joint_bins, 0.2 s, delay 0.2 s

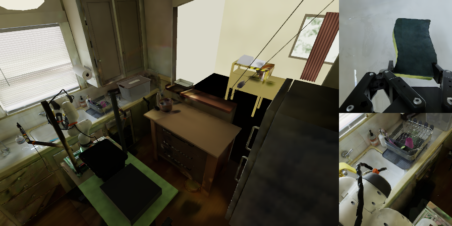R joints 5 27 2 -129 -60 130 -22, 484 -60 114, -2 -65 -76, -98 15 -11, 62. Camera -1650 438 1621, 54 -62 -57, -75 -66 0

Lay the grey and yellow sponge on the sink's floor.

126 144 129 145 135 124 125 67
